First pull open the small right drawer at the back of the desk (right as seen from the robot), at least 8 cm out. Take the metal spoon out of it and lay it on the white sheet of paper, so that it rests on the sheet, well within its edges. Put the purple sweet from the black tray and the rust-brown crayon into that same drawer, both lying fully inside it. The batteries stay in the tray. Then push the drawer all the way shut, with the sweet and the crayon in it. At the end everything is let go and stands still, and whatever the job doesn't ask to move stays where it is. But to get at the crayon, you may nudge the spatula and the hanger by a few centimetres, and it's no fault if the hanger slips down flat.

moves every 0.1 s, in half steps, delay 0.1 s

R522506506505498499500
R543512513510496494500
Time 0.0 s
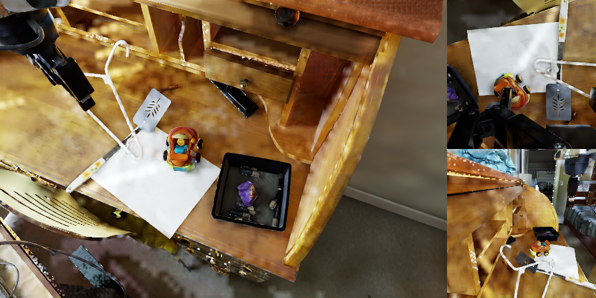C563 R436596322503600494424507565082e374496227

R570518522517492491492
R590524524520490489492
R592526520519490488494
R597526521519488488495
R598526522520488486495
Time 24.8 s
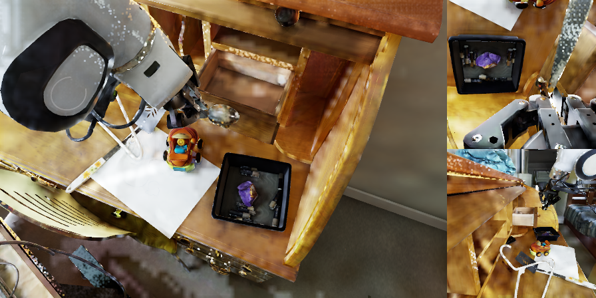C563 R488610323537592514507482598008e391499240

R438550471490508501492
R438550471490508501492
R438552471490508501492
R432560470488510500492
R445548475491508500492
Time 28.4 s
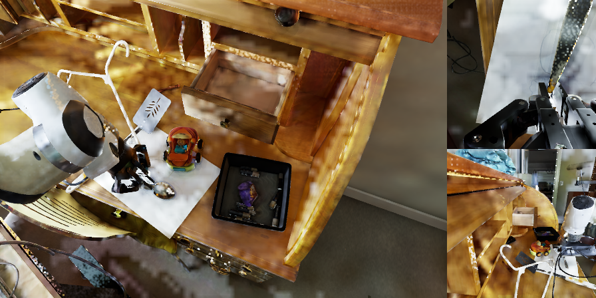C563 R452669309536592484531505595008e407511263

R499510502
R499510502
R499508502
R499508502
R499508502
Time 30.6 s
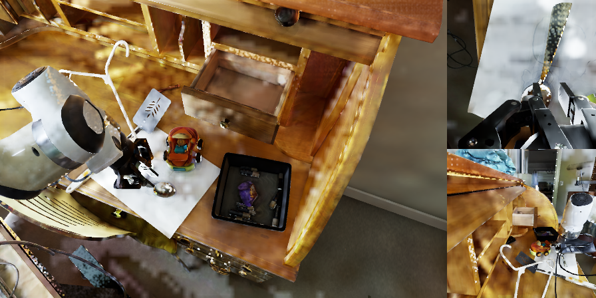C563 R455665311537592486523505597021e406510262

R537426468499448518509
R534438469498448520500
R530444471499446518506
R527446476499446518500
R526446478500446516506
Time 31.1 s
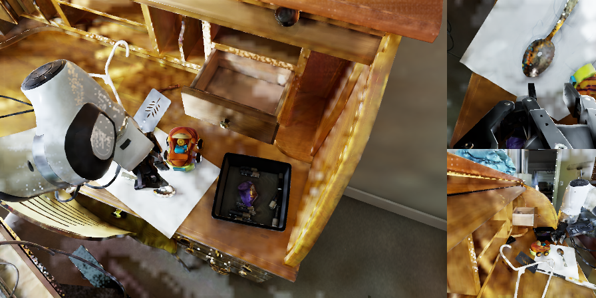C563 R464656309531595494496508600032e405506253

R526448478500446516500
R529448477498446515506
R532450477499446513500
R538452478499444513506
R546454480499444513500
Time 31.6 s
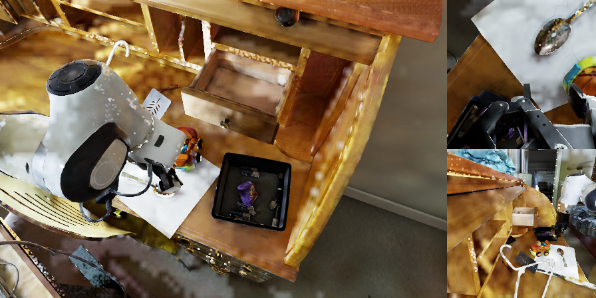C563 R471650307521598502464506593041e405504248

R553460480499444513507
R559466481498444512500
R567476483499442513507
R574490487502442513500
R581506491505448512508
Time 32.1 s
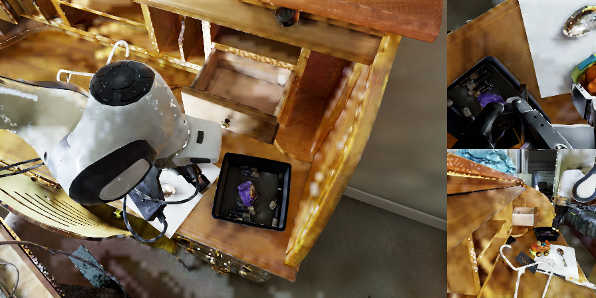C563 R484645304512599508433503574051e409505244

R586520494506452510500
R574524499506460510500
R571530504507464508500
R567528508509468508500
R560522509510472506500
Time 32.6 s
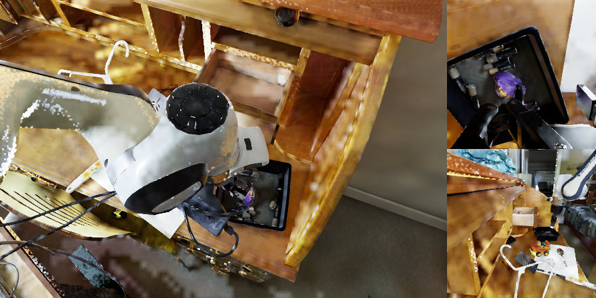C563 R499650302507599512416499554057e421511243

R553516507509476505500
R535506506506482506500
R528500507506484506506
R521494507506486506506
R519492506506486506505
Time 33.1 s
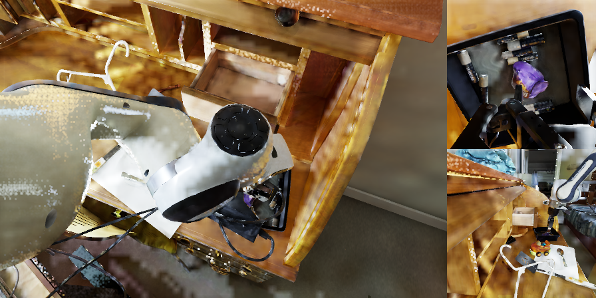C563 R508655302505599515411497545061e430518242

R519492504506488506500
R517492503506488506500
R514492503505488503500
R514490503505488503500
R510488503505490503500
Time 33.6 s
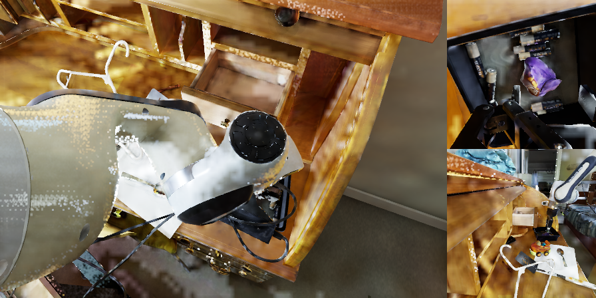C563 R512657302504599517409496541063e433521241

R505486503504492505500
R501482503504494505500
R498480503504494505500
R496480502504494505500
R495480501504494505500
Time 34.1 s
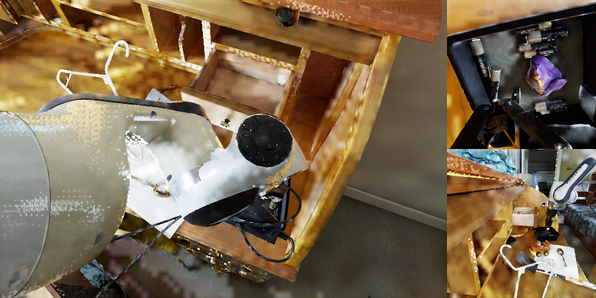C563 R514658302503598517408496539063e435522241

R496482500502496504500
R497484498
R497488498
R494492499
R495494497
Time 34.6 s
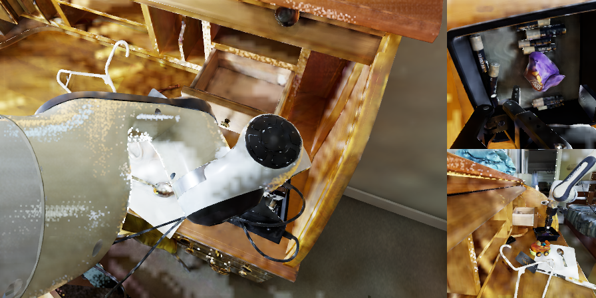C563 R514656303501598519407494537063e435522240

R495496497
R495498497
R495500497
R495502497
R495502497
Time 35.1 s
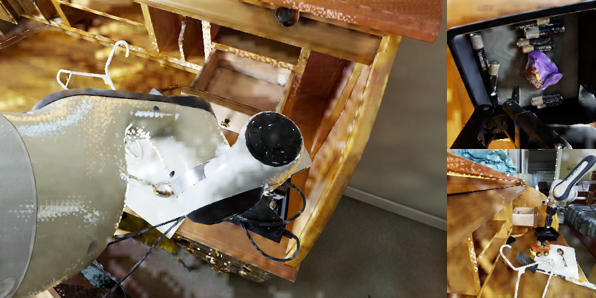C563 R513655303501598519407494536063e434521240

hold
hold
hold
hold
hold
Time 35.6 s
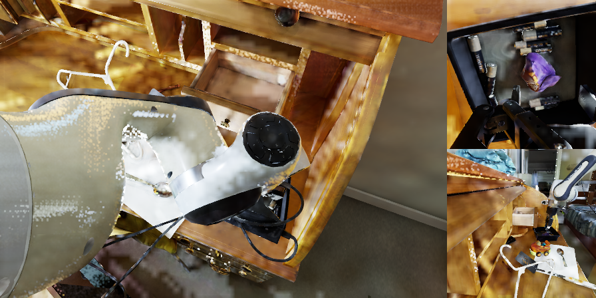C563 R513656302500598519407493536063e434521240

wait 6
R506518506500502496500
R510536506501502494500
R509552508
R510560510
R511562513
R512550511501500498500
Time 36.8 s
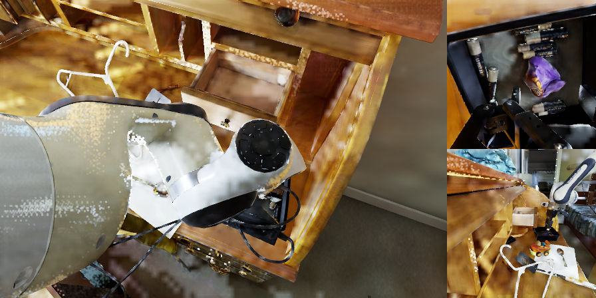C563 R513659302503598519407496537063e435522241

R515542513
R518536513
R518534513
R518534513
R518534513
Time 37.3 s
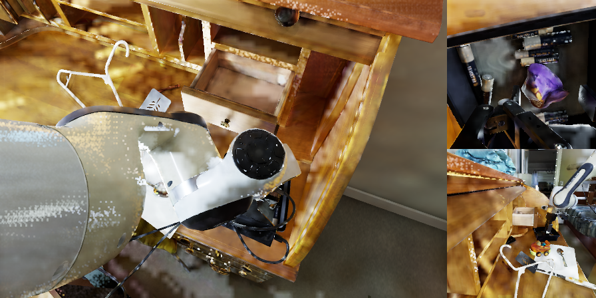C563 R512665303503598519407496537063e437526242

R518536513
R519532511
R519528511
R518522508
R518518508
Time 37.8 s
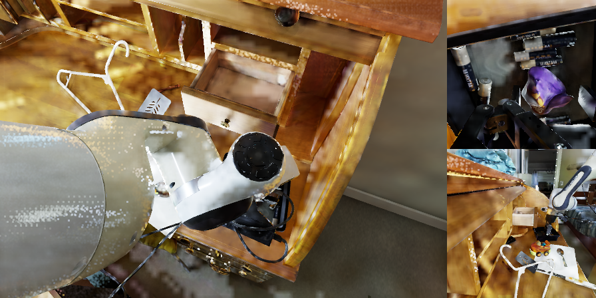C563 R513668304503598520407495537063e439528243

R517516507
R517516507
R514514508
R510512506
R504506505
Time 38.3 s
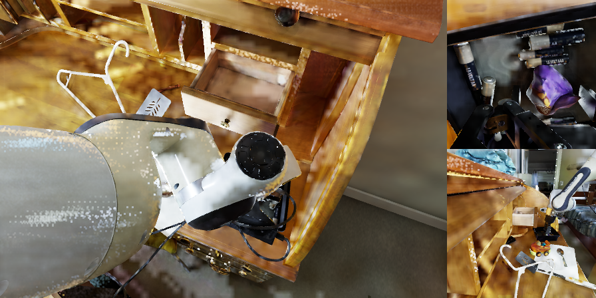C563 R514670304504598519407496537063e440529243

R501502503
hold
R497496501
R497496501
R497496501
R497496501
R497496501
R498496499
R498496499
R498496496
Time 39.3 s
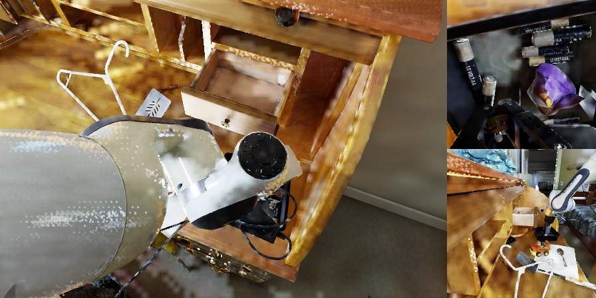C563 R515671305504598519407496537063e441531244

R498498496
R498498496
R498498496
R498498496
R498498496
R498498496
R498498496
R498498496500502500460
R498498496500502500460
R497498498500500500460
R495502497500500500460
R496502500500500500460
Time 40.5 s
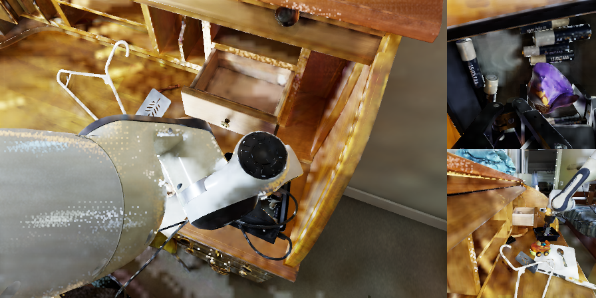C563 R515670305504598519407497537048e441530243

R497502501500500500460
R497502501500500500460
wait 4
R498480496
R498458492
R496432486
R496410484
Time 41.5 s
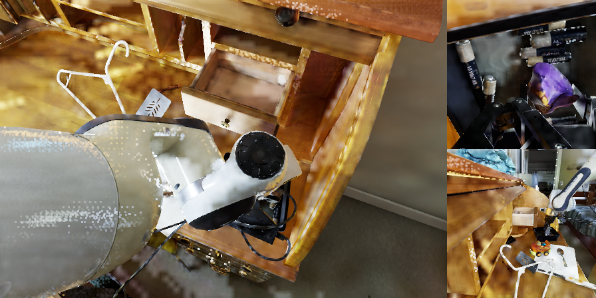C563 R515669305505598519407497537048e440529243

R491400479
R487398479
R487424483
R487452490
R489476496
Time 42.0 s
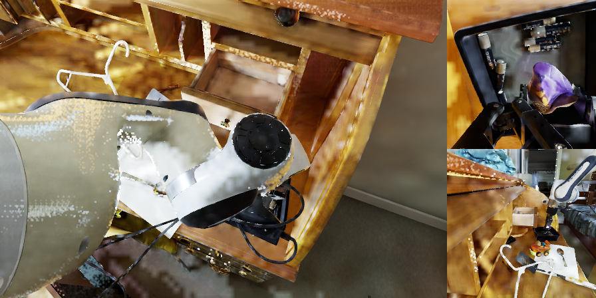C563 R515655302506598519408498539048e433521240

R491492500
R493494500
R497494501
R500492500
R502492501
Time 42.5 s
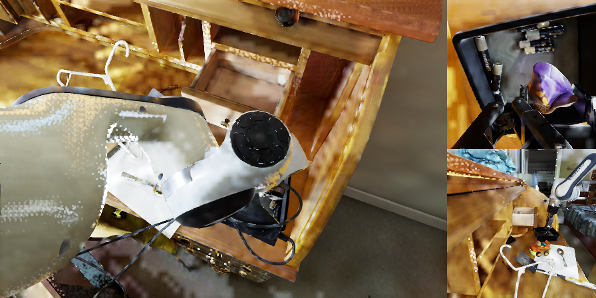C563 R513653301505598519408497538048e432519239

R505492503
R505494503
R505498503
R503500502
hold
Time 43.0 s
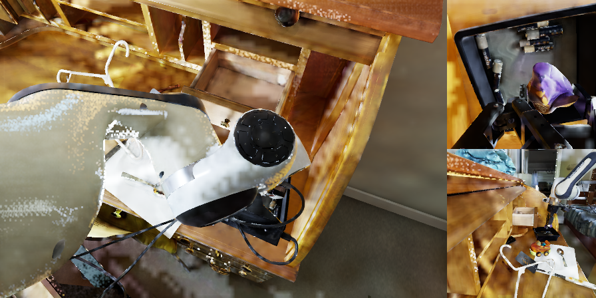C563 R513652301504598519407497537048e431518239

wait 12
R496478502502504497490
R489454503506508494490
R476414505510514490490
R464378502513518485490
R452352500513520482490
R442340497512520479490
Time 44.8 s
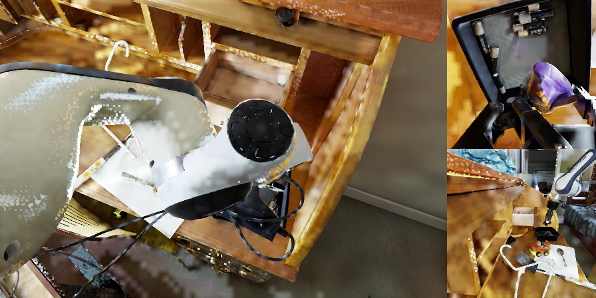C563 R513642305507596525410495543048e426514238

R440340507510522478490
R443344518508522477490
R451358537505522475490
R460368551504524477490
R478406563503524479490
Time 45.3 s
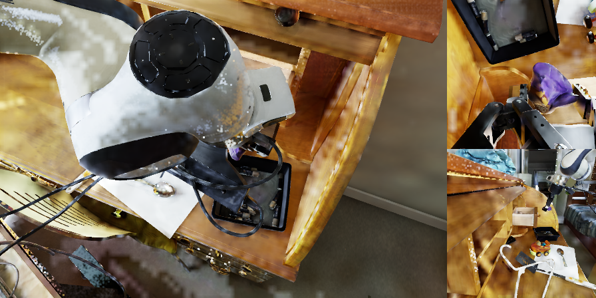C563 R506613313520593532415500552048e405502238

R496438571503522479490
R514466572503520479490
R519486552502514485490
R530500561503512486490
R543508570504512484490
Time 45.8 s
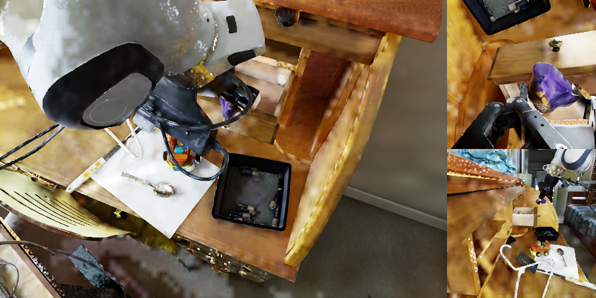C563 R504602325531590530420508560048e398500240

R551512584505512482490
R541514574507510488490
R542526575509508489490
R546534577509508489490
R542532568507508488490
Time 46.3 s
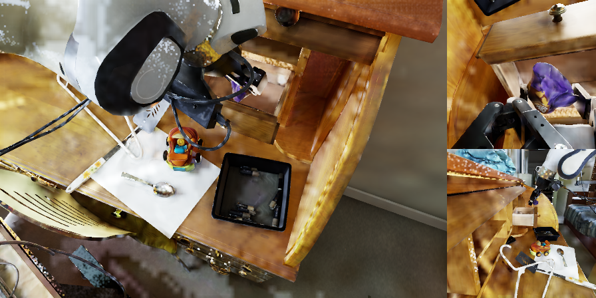C563 R510604336539587529425512565048e408504243

R538550566508506491490
R536558558508504491490
R531554547507502492490
R524554539507502492490
R519548531507500495490
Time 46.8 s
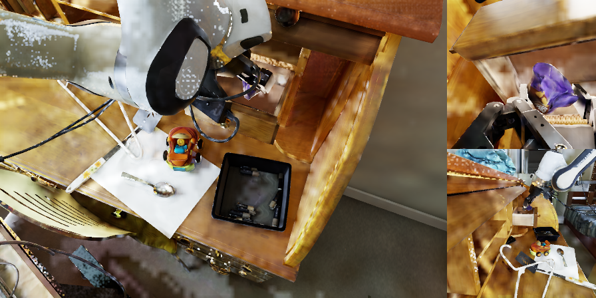C563 R516614345544585528428514568048e418511250

R514540529506500494490
R511530525506500494490
R509524521506500494490
R504520521506500494490
R502518517505500496490
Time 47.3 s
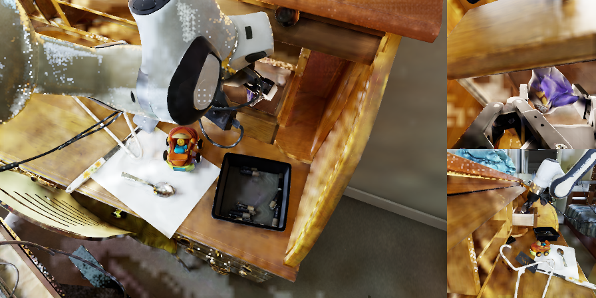C563 R519622346544585529428514568048e422515254

R502516517505498496490
R500516516505498496490
R502516517505498496490
R500512516505498496490
R500508516505498496490
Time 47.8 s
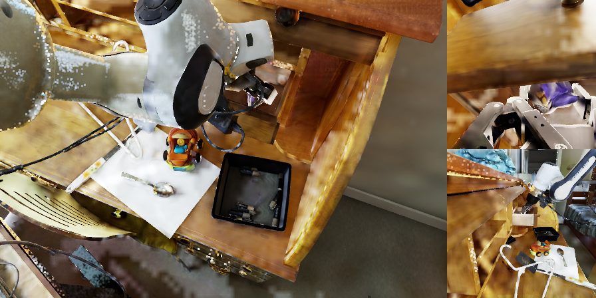C563 R519626347544585528428514568048e423517255

R498502515506500494490
R498498515506500494490
R498496515505500496490
R497498514505498496490
R498498512
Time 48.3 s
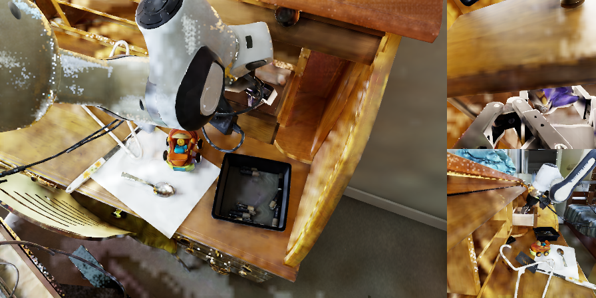C563 R519626347545585529429515569048e424518256

R499500506
hold
hold
hold
hold
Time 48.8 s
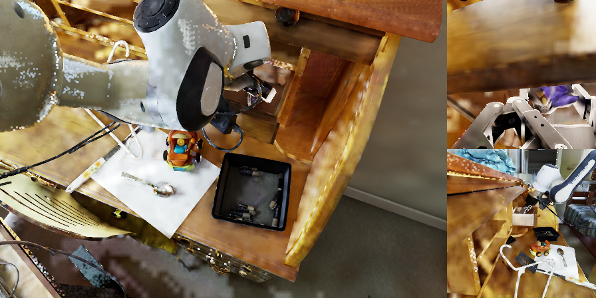C563 R519626349546583531428514568048e424518257

hold
R498500499500500500514
R498500499500500500512
R498500499500500500512
R498500499500500500507
hold
